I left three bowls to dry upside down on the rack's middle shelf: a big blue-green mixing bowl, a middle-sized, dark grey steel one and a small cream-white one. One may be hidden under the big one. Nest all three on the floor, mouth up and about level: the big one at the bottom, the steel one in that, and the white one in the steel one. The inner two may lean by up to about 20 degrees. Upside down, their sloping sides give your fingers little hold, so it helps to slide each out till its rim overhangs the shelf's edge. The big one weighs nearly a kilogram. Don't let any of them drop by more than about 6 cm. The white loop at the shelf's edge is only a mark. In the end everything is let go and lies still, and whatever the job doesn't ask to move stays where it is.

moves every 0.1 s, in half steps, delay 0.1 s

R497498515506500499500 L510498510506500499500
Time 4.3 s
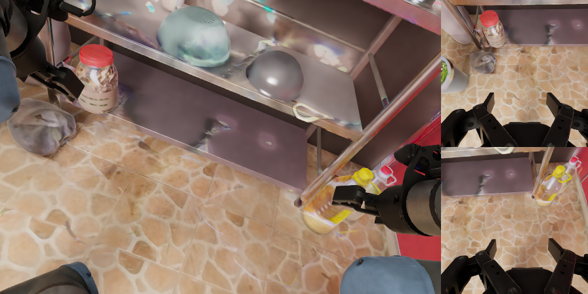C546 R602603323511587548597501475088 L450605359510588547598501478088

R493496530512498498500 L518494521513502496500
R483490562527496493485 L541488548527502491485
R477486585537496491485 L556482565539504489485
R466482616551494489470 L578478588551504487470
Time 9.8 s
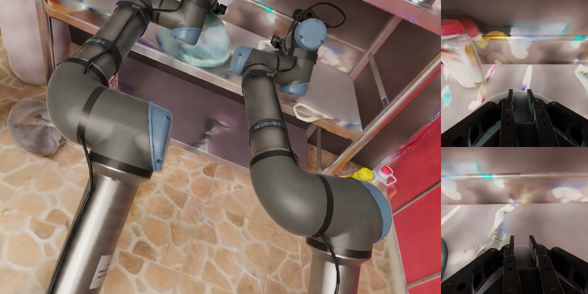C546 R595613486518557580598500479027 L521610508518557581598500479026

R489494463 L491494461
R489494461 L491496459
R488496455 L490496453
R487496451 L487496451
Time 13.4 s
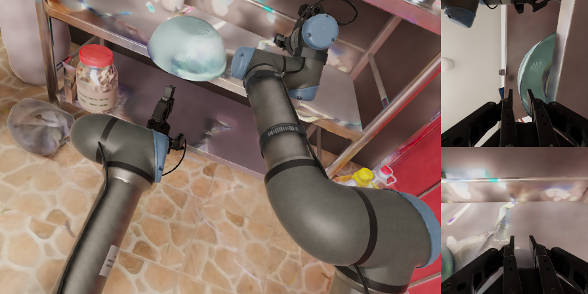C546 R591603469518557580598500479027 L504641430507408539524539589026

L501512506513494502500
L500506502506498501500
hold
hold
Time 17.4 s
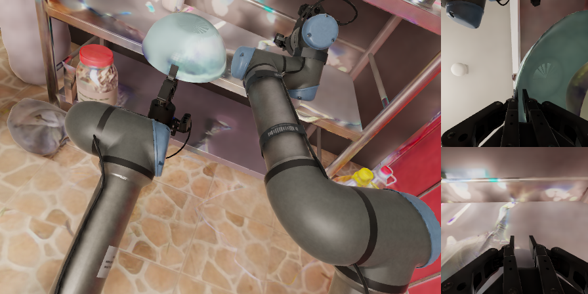C546 R591603469518557580598500479027 L504616426507405530520531593010

L487418451
L485424440
L481442416496500501490
L478456398494500501490
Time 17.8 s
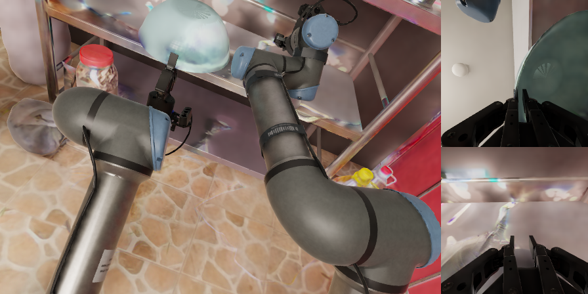C546 R591603469518557580598500479027 L501602416507405531520531593010

L473482383482500503490
L472498377472500505490
L479518394455500510490
L487528415443500512490
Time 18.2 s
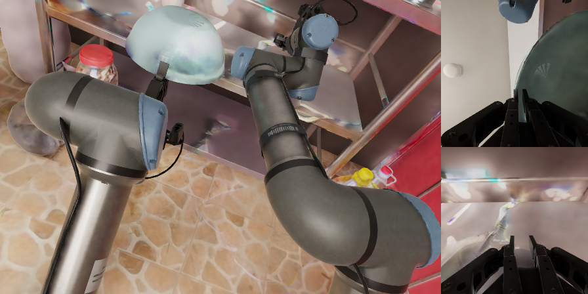C546 R591603469518557580598500479027 L497599395509410543519544588010

L507546458431500514490
L522556486426500515490
L541570523422500518490
L548574540422500518490
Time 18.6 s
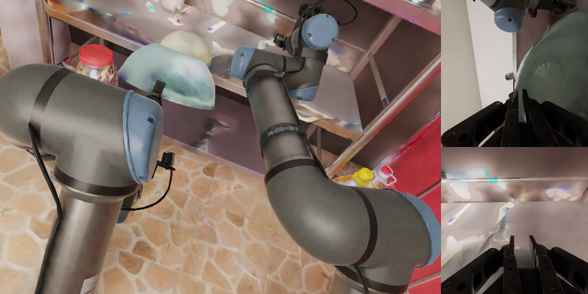C546 R591603469518557580598500479027 L499607388516438577513578561010

L554580551424500518490
L553580547424500518490
L551586538424500518490
L548588528422500516490
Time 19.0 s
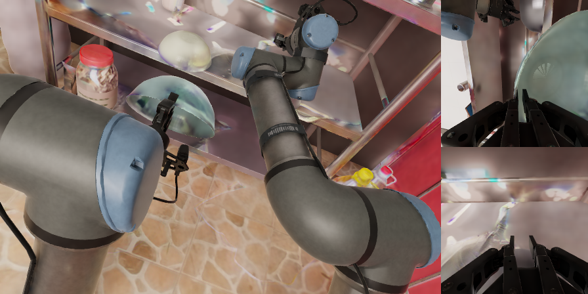C546 R591603469518557580598500479027 L508622397521484597503599515010

L543596515422500516490
L542596507424500516490
L540600499424500518490
L540600497424500518492
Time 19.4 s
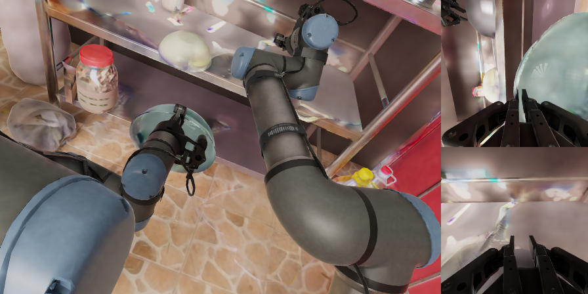C546 R591603469518557580598500479027 L516640399520535591493594465008

L537604491422500518493
L537604489424500516493
L534610476424500516493
L535618465424500516493
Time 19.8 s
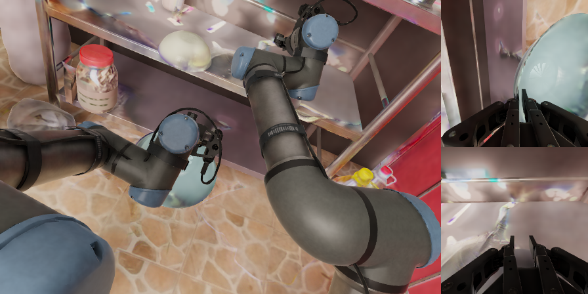C546 R591603469518557580598500479027 L523659398514576563484564425007

L532628450422500518493
L531632444422500518493
L526632439422500518493
L524632439424500516493
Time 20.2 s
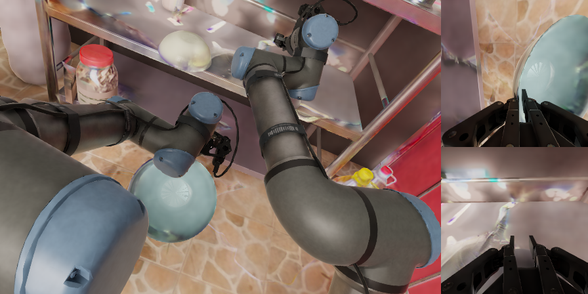C546 R591603469518557580598500479027 L529681389504598519479519404007

L517628444431500514493
L511626449437500513493
L501620457448500513493
L497614462451500511493
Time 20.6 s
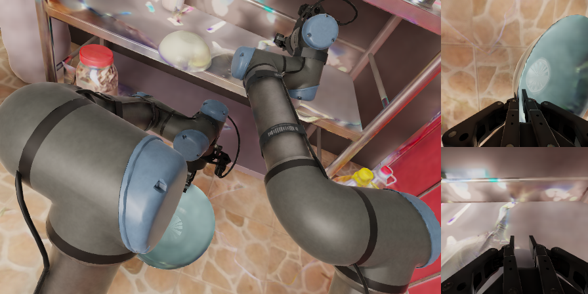C546 R591603469518557580598500479027 L531704379495597476479476405007

L493598471463500509493
L496586478470500505493
L496568487485500505492
L496556491490500502492
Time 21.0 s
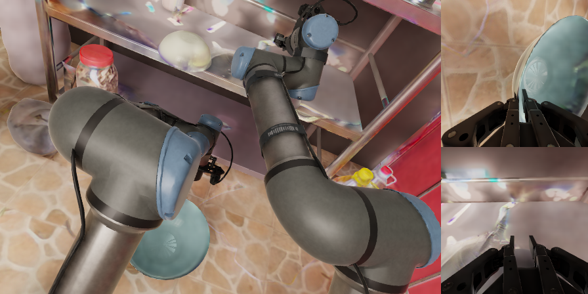C546 R591603469518557580598500479027 L531720374490589456481455413008

L497542494
L499538494
L499528496
L497522494
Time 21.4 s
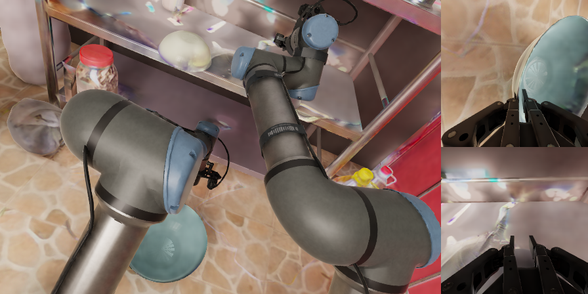C546 R591603469518557580598500479027 L531727374490588454481453414008

L497512494
L497510494
L499506496
L499506496
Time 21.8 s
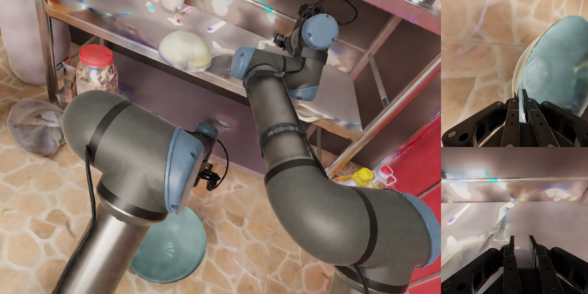C546 R591603469518557580598500479027 L531729374490588454481453414008

L499504496
hold
hold
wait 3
L500496502502500500514
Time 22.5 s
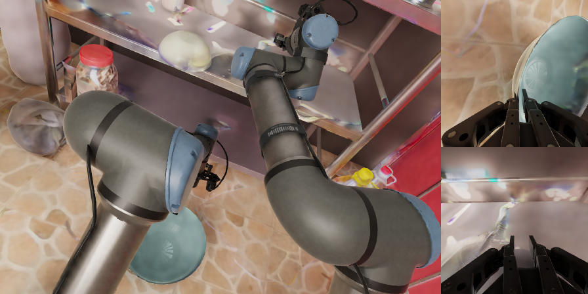C546 R591603469518557580598500479027 L531729373490588453481452414008

L500494502502500500513
L501482508512500498524
L503468516518500497516
L500442522530500495512
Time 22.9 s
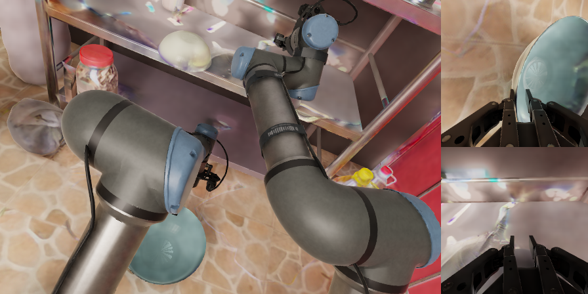C546 R591603469518557580598500479027 L531728374490589456481455413026

L497426527535500494500
R495498485502502502500 L487400531541500491500
R493498471507502503500 L478386534541500491500
R485496438516504507500 L460372536539500491495
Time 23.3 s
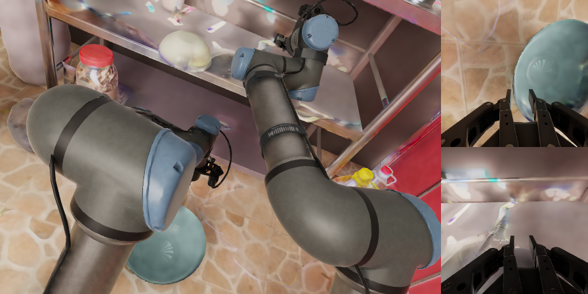C546 R591602467518556581598500478027 L529714378495597477479476405033

R479496416520506509500 L447370534537500491495
R472496385529510513500 L424380530531500492494
R470496375533512514500 L410392528528500495500
R469506373541512523500 L386410524520500497500
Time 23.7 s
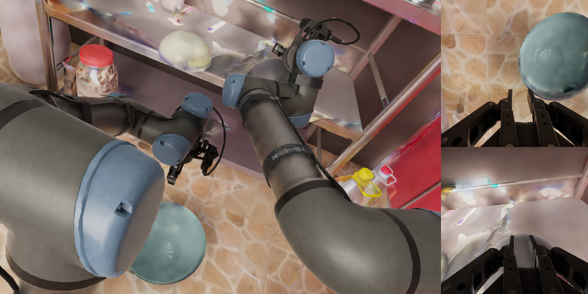C546 R587602451519546587596510474027 L518692384500600498478498402028

R473506383546510528500 L374420522516500497500
R476516397553510537500 L365428520512500498500
R477520405558510541500 L365428518512500498500
R480534420561506544500 L365428516512500498500
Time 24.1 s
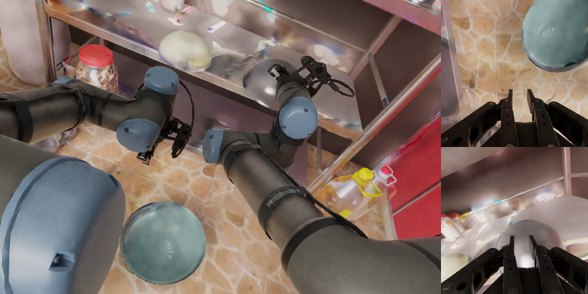C546 R583603430519520596590536475027 L496678387501600507478507403027

R482542434560502542500 L365430516512500498500
R488554453560494542500 L379436515512500498500
R487562464560488542500 L391444515510500498500
R492570475560482540500 L424460509508500499500
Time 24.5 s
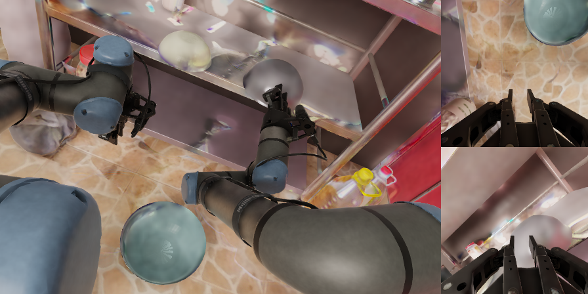C546 R580610418517486598575566496027 L472666390503599514479514403027

R494572479562482540500 L446472507
R497572484564482538500 L476484504
R496572487564480538500 L488492502
R500570498564478529500 L498494502
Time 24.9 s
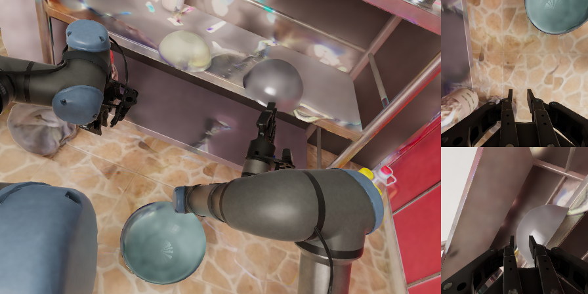C546 R579622414514452587555577533027 L463661391503599516479517404027

R501568508565474525500 L498496502
R506566523566472517500
R506564532567470512500
R508558533562472507500
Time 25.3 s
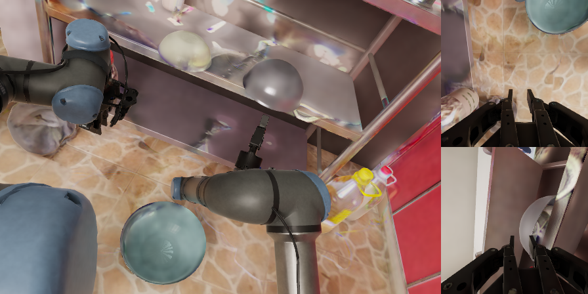C546 R579634416511422562535561571027 L463661391503599517479517404027

R508554531556476504500
R506540521537482504500
R503530518525488502500
R501514508511494502500
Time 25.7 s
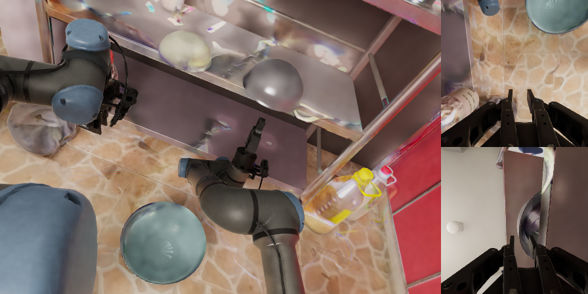C546 R580642421507406535522535591027 L463661391503599517479517404027

R501508504
R500504500
hold
hold
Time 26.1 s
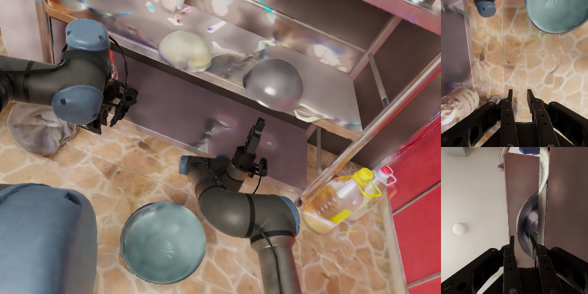C546 R580643421507405531520532592027 L463661391503599517479517404027

R498498502
R498492502
R499480504
R497468505
R498452511
R498446513
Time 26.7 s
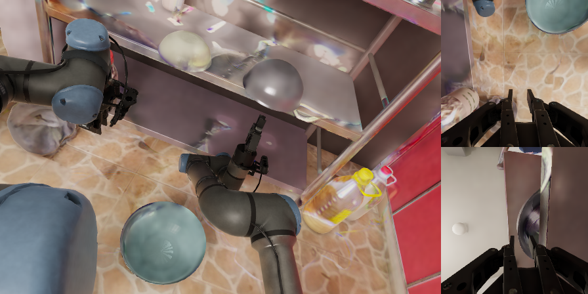C546 R580639422507405532520532592027 L463661391503599517479517404027

R503442516
R505442515
R507452515500500500489
R504460511500500500490
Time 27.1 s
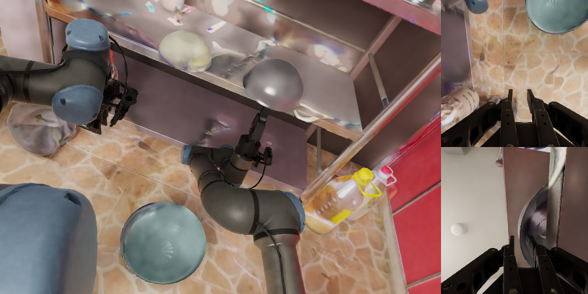C546 R580630425507406532520533592027 L463661391503599517479517404027

R503476506500500500478
R503484504502500500488
R502492502500500500484
R502494502500500500492
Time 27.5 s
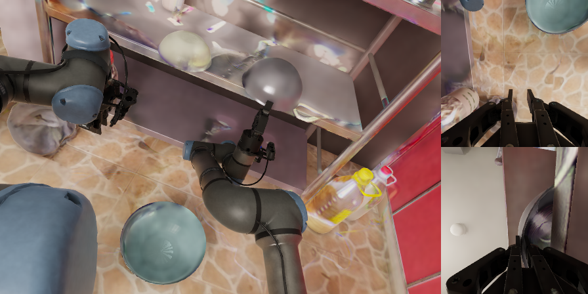C546 R580626426507405532520532592009 L463661391503599517479517404027

R502500500500500500492
R502494498502500500492
hold
hold
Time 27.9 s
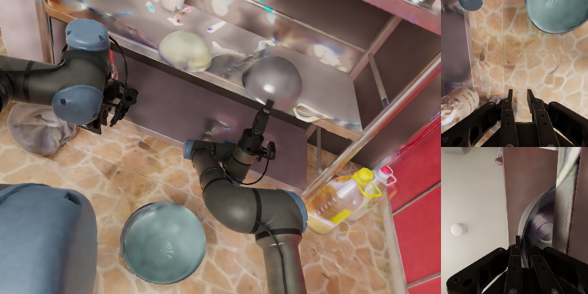C546 R580625426507405532520532592009 L463661391503599517479517404027

hold
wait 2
R499490496
R499480494
R495464481
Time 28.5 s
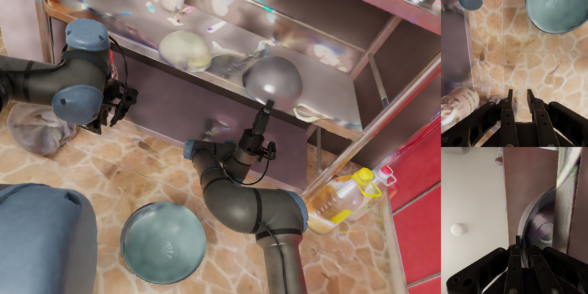C546 R581624426507405532520532592009 L463661391503599517479517404027

R490454467
R483446436496500501492
R479446414494500501492
R474454387490500502492
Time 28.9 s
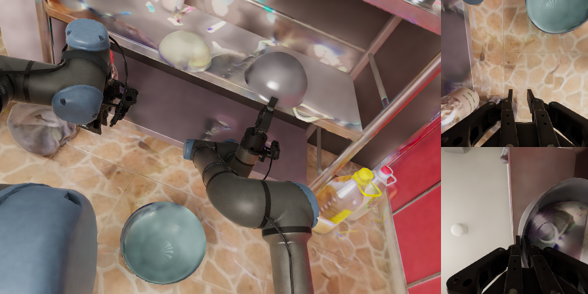C546 R579616418507406533520533592008 L463661391503599517479517404027

R471464373488500502492
R472478377475500506492
R475484391463500509492
R476500423443500512492
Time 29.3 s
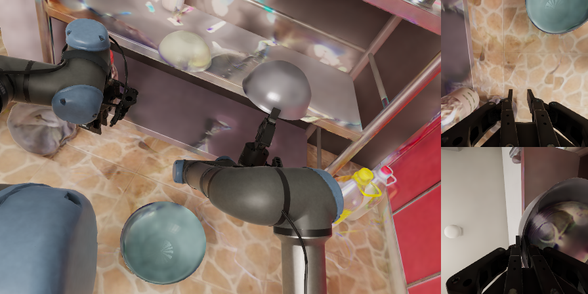C546 R574610396509410543519544588009 L463661391503599517479517404027

R476512445433500514492
R472530481424502516492
R469538499422502518492
R463550521420500518492
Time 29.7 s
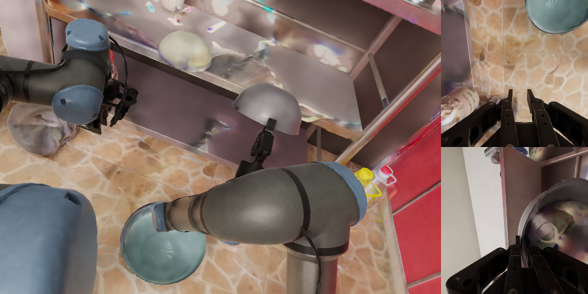C546 R570613388517438576514578561009 L463661391503599517479517404027

R459556530422500518492
R457566532420500516492
R458570528420500518492
R460582517420500518492
